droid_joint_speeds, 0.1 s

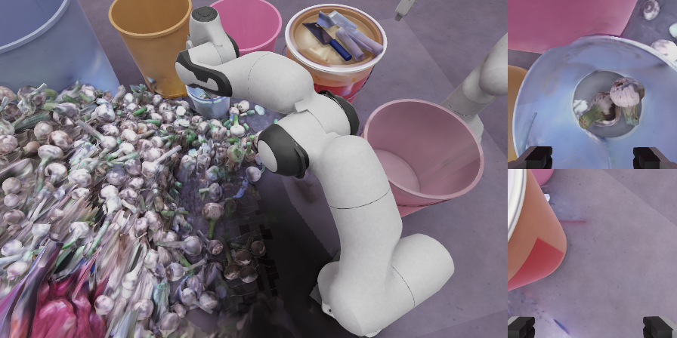R joints 0 -44 1 -156 -1 118 44, 337 -376 357, 11 -2 -99, 4 -100 3, 78. L joints -23 57 7 -59 -2 127 129, 779 123 169, 21 -1 -98, -95 22 -21, 58. Camera 189 563 900, 28 -33 -90, -77 -63 -1

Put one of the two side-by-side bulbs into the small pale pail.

[0.00, 0.00, 0.00, 0.00, 0.00, 0.00, 0.00, 0.00, -0.35, -0.49, 0.26, -0.95, 0.03, 0.60, -1.35, 0.26]
